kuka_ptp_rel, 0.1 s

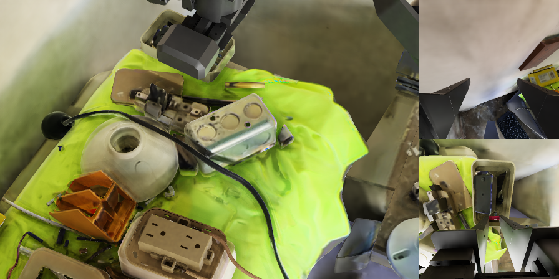R joints 3 136 116 -66 -1 -16, 478 -369 34, 8 3 -100, 33 -94 0, 17. L joints 0 69 74 -45 -1 1, 347 405 292, 78 2 -62, 1 -100 -2, 86. Camera 9 51 806, 40 -35 -84, -68 -74 -2

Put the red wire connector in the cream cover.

R: PTP_REL {A1 -0.05, A2 0.25, A3 -0.02, A4 0.16, A5 -0.14, A6 0.12}
R: GRIP(29.5)
